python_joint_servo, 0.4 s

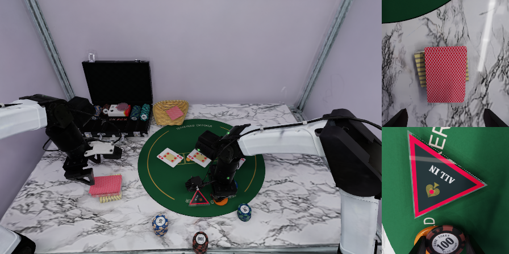R joints 51 114 78 -50 -5 -46, 226 -97 19, -1 11 -99, 99 13 0, 39. L joints -18 86 66 -66 10 65, 244 288 106, 1 -18 -98, -99 -11 1, 78. Camera -160 -6 637, 76 0 -65, 0 -100 1
right.servo_j([0.896, 1.983, 1.358, -0.879, -0.080, -0.806])
right.gripper.move(0.039)
left.servo_j([-0.321, 1.508, 1.146, -1.156, 0.179, 1.137])
left.gripper.move(0.078)

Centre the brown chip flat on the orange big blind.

right.servo_j([0.896, 1.967, 1.359, -0.874, -0.083, -0.808])
right.gripper.move(0.036)
left.gripper.move(0.080)
